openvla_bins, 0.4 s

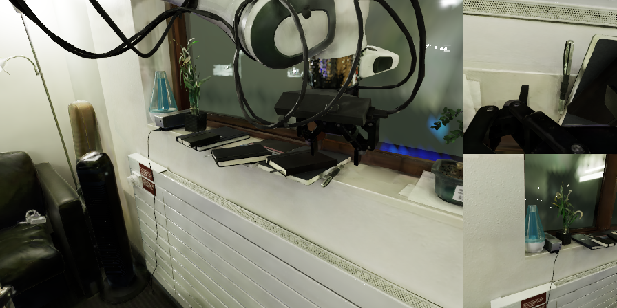R 211 7 508, 24 79 57, -77 -21 61, 80. Camera 250, -2 -94 -34

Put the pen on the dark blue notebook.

129 127 128 128 127 128 221
